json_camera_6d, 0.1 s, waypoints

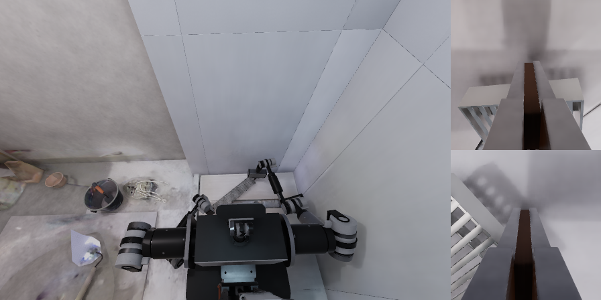R 248 250 1583, -3 50 87, 100 4 2, 0. L -99 467 1450, 31 50 81, -45 -67 59, 0. Camera 1493, -2 -56 -83
{"right": {"position": [0.248, 0.250, 1.583], "rotation": [0.021, -0.867, 0.498, 0.999, 0.035, 0.019], "gripper": 0.000}, "left": {"position": [-0.099, 0.467, 1.450], "rotation": [-0.835, 0.550, -0.021, -0.454, -0.667, 0.590], "gripper": 0.000}}

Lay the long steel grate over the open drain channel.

{"right": {"position": [0.264, 0.260, 1.569], "rotation": [0.131, -0.860, 0.493, 0.991, 0.134, -0.030], "gripper": 0.000}, "left": {"position": [-0.091, 0.459, 1.445], "rotation": [-0.851, 0.525, -0.001, -0.422, -0.682, 0.597], "gripper": 0.000}}
